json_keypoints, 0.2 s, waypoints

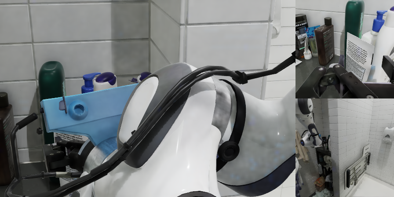R 702 299 152, 98 2 -21, 2 -100 0, 66. Camera 112 444 459, 85 -37 -37, -40 -92 0
{"arm": {"points": [584.5, 297.3, 177.0, 701.2, 342.3, 152.4, 702.7, 256.3, 152.3]}}

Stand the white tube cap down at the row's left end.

{"arm": {"points": [601.3, 302.3, 170.6, 718.8, 347.4, 150.4, 720.4, 262.0, 150.3]}}
